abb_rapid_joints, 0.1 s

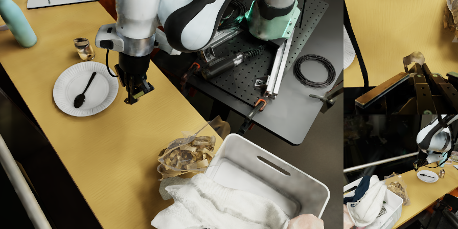R joints 22 13 -34 -129 31 154 -26, 587 -119 206, 29 7 -96, 17 98 12, 5. Camera 851 221 919, -36 -28 -89, -61 79 0
MoveAbsJ [21.6,12.7,-33.6,-129.5,31.5,153.8,-26.1], vmax, fine, tool0;
g_MoveTo 5.1;

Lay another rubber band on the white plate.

MoveAbsJ [13.4,17.9,-30.0,-124.4,39.2,149.5,-41.6], vmax, fine, tool0;
g_MoveTo 0.2;
